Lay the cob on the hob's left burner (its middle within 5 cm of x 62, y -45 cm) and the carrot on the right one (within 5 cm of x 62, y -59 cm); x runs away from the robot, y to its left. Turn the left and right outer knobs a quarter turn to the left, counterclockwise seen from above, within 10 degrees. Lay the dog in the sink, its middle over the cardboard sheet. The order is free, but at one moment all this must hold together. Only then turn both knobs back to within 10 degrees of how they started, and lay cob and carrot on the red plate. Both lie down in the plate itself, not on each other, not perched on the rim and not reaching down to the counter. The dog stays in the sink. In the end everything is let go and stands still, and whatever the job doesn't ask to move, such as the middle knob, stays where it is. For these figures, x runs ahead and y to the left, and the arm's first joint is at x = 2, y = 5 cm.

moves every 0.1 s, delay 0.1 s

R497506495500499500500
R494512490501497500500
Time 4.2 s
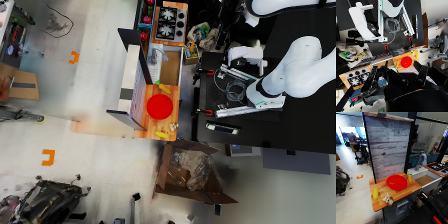C577 R560673367502598479465481408087e663581331

R487526479502494500500
R481537469502492500500
R475552458503489499500
R470561450503487499500
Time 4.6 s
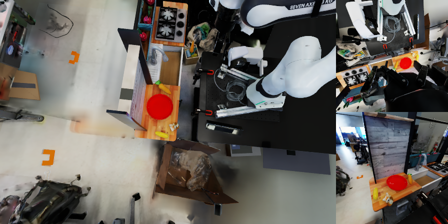C577 R556681360504598482472483405087e659580332

R467567446503486499500
R466570444503486499500
R466571445503486498500
R465571445504486498500
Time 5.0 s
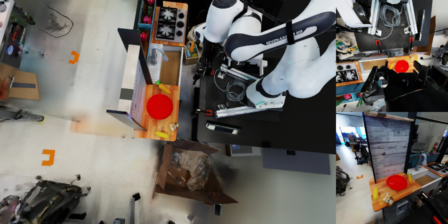C577 R547701343507599487488488402087e644577334

R464572445504487498500
R463572445503487498500
R461571444503487498500
R458571444503487498500
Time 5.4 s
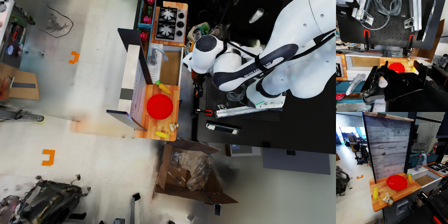C577 R539722327509599493504492400087e620579332

R457572444503487498500
R456574445504487498500
R456575446505487498500
R456576445505487498500
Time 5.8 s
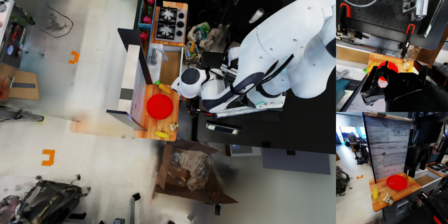C577 R530741310511599497519495402087e597588326

R458571448505488498500
R459567452504488499500
R465553463503491500500
R470542473503493500500
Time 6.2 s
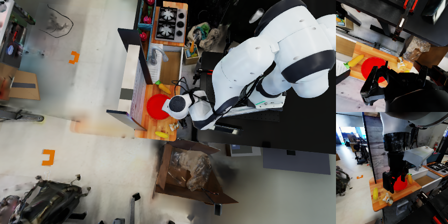C577 R522760295514599502532498405087e580602318

R477528484503496500500
R481518491503498501500
R486509497
R490504500
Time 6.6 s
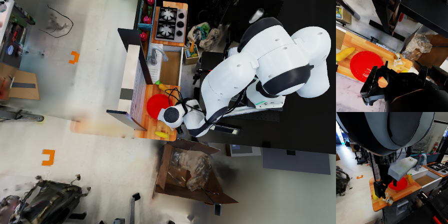C577 R517767290513599503536498407087e573610314

R493501502
R495500502
R497500502
hold
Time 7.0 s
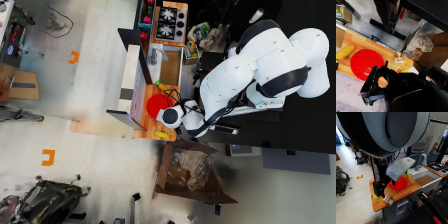C577 R516768290512599505536500407087e573611313

hold
hold
hold
hold
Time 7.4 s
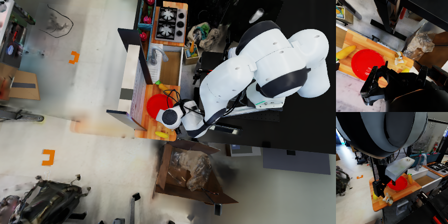C577 R516768290513599506536501407087e573612312

hold
R500514499500499500493
R500527498500497500493
R500539497499497500495
R498547496499497501500
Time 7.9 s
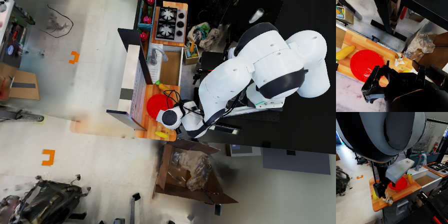C577 R517772290514599507537501407080e571615312

R496545497499497501500
R494540497
R493531497
R492523497498499502500
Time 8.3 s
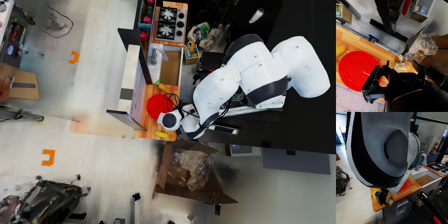C577 R517784290515599507539501408080e567623310

R493514497498499503500
R494507498498499503500
R495503498498499502500
R496501498
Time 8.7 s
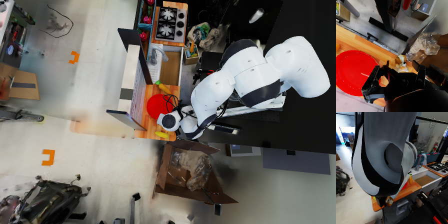C577 R517788290515599507538501408080e565627309

R496500498499499502460
R497501498499499502460
R498501499499499502460
R499501499499499501460
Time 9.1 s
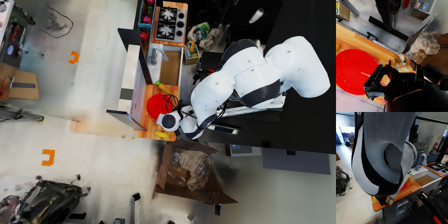C577 R516787289513599506539501408058e565627309

R500501500499499500460
R501500501499499500460
R501499501500499500462
R501499501500500500469
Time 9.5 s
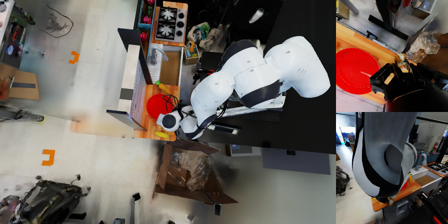C577 R515788289513599506539501408030e565627309

R502499500500500500471
R502499500500500500471
R502499500500500500471
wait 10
R500485500
R500472500
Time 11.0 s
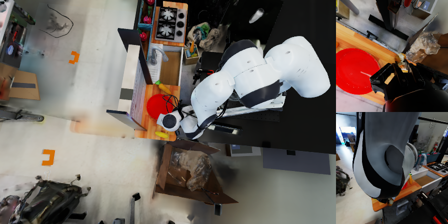C577 R516788289513599506540501408029e566625309

R500455508499501500490
R501442516499502500490
R501446542499505503490
R501456565498507506490
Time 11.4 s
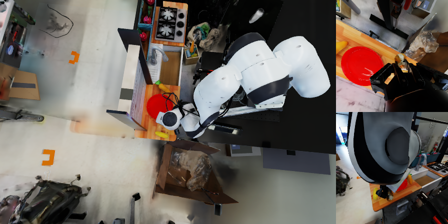C577 R513776292509599505538501408029e569618313

R502468585497509508490
R503478594496510510490
R507484596496510510490
R509486594496510510490
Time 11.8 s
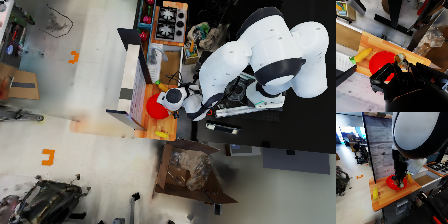C577 R511768320500600503528503404029e572609325

R513489590496508508490
R515490586496506507490
R516492578497504506490
R516494571497503505490
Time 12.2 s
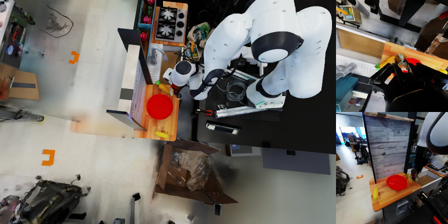C577 R516766350492600501520503402029e575606342

R517497572497503505490
R517499576497503506490
R515503583497501505490
R514508587497500504490
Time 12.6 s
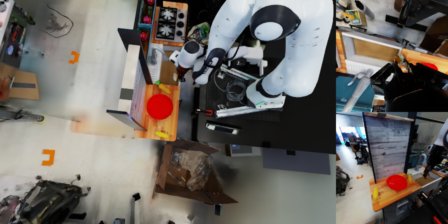C577 R522766375488599501515502401029e580606358

R505514589497500504490
R494521590498500504490
R476528588497501504490
R461532585497502505490
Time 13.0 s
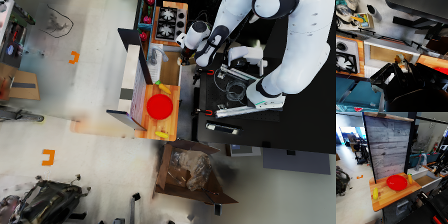C577 R527767402484599501513503401029e587611376

R454548570496502505490
R453562556497502505490
R461573535497501503490
R468578519497500502490
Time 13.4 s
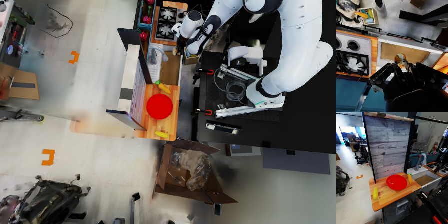C577 R518779420481598500510502401029e587625387

R475575510
R478569508
R481558509
R483550510
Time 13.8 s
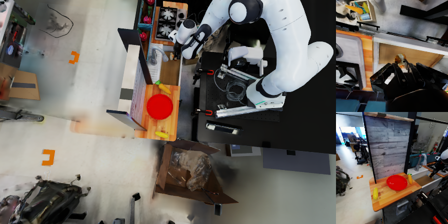C577 R515797420481598497511499401029e583642391

R486542510
R489537510
R491527509
R492519509
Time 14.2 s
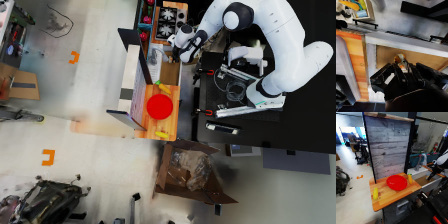C577 R513807421480598497511499401028e582651392

R493513508501500501534
R493509508501500501534
R494508507501500501534
R495508506501500501525
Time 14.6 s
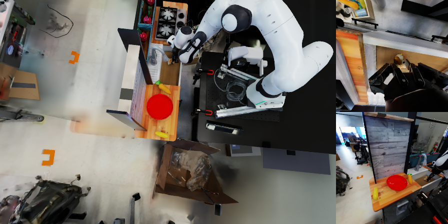C577 R512808422480598497510500401046e582655392

R496508505500500500516
R497506503500500500506
R499504502
R500501500
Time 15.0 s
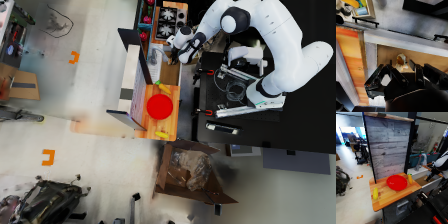C577 R511810423479598498511501401062e582657392

hold
R501498499
R501498499
R501498498
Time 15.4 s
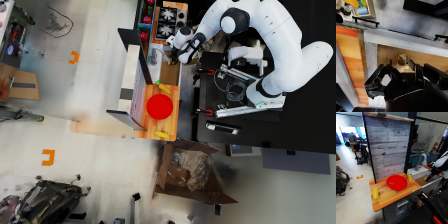C577 R511810423479598498511500401062e582657392

R501498498
R500497498
R500497498
R500497499
R501497499
R501497499
R501498499
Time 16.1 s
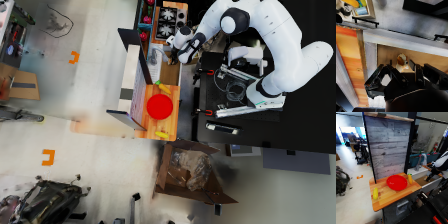C577 R511810423479598498511500401062e582657392

R501498499
R502499499
R502499499
R502499499
R502499499
R501499498
R501499499
hold
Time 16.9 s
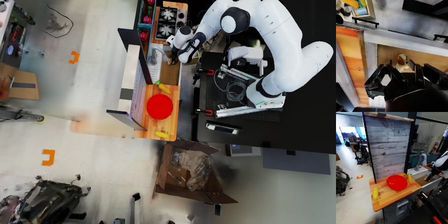C577 R511810423480598498510500401062e582656392

R501488500
R502476500
R504453500
R506434499
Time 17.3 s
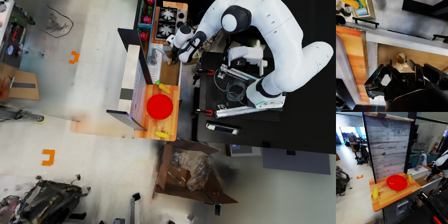C577 R511805423479598498511500401062e583651392

R511417495
R516407489
R528417469
R537429451
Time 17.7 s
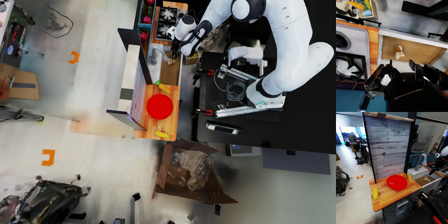C577 R512782423478598498511500401062e586632390

R540452428500502498500
R535467414500503500500
R520480407501508501500
R506487407502512502500
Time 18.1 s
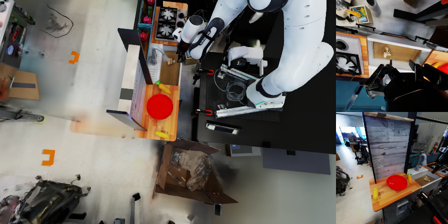C577 R522771398480598496509497400062e587615380

R492491411503514503500
R482492414504514503500
R476494418504513503500
R472495421504512503500
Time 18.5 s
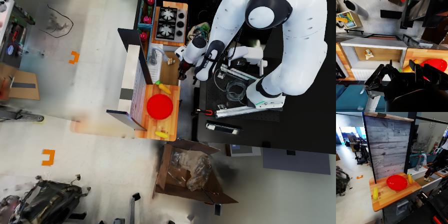C577 R521770367479598498497497400062e578610360

R469495423504511504500
R467496424504510504500
R465497424504510504500
R462498423504509504500
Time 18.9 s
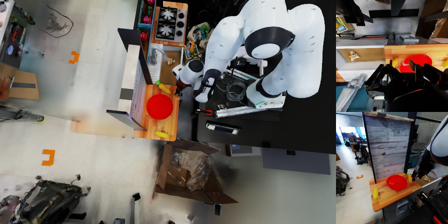C577 R516770340479598501488498401062e572610336

R458499421504509504500
R457502418503509504500
R455505417502509504500
R454508416502509504500
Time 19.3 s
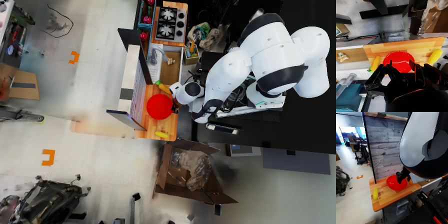C577 R509768313477597504480499402062e574611311

R454510418502509504500
R453510419503509504500
R456510429503507504500
R459509439503505505500
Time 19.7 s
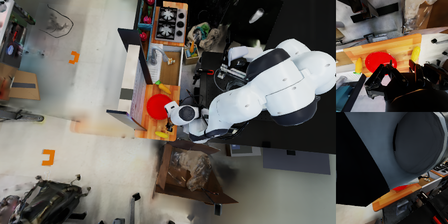C577 R503768289478597507471500404062e581616290

R465509457502504505500
R470508471501503504500
R475507484501501503500
R478505490
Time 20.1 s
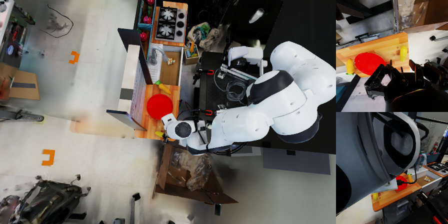C577 R498770279477597509468501405062e585622281

R481503492
R484503491
R485503490
R485503490
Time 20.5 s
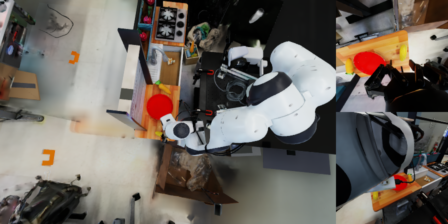C577 R497770279476597509467501406062e584623280

R487503491
R490502493
R494501496
R497500499
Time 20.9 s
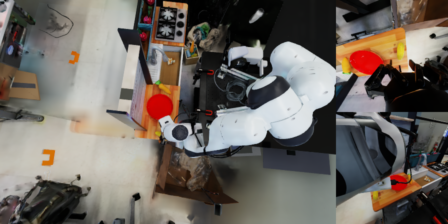C577 R494771276474596509467500405062e584626279

hold
R501498502
R502498502
R502498501
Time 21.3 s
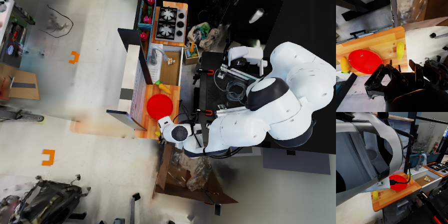C577 R493771276474596510468501405062e584627278

R502499501
R502499501
R502499501
R502499501
